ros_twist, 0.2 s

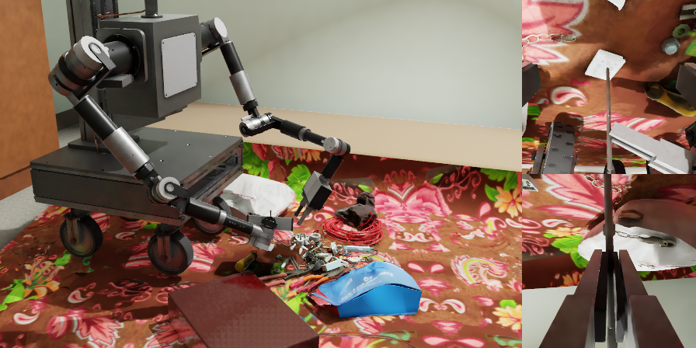R 352 126 110, -28 86 -42, -96 -29 5, 3. L 439 181 121, -46 -21 -86, 41 -91 0, 67. Camera 944 -1618 967, -32 88 -34, 94 34 0

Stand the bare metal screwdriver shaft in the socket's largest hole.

right_twist: {linear: {x: -0.002, y: 0.000, z: -0.015}, angular: {x: 0.00, y: 0.00, z: 0.00}}
right_gripper: {position: 0.000}
left_twist: {linear: {x: 0.000, y: 0.000, z: 0.000}, angular: {x: 0.00, y: 0.00, z: 0.00}}
left_gripper: {position: 0.067}
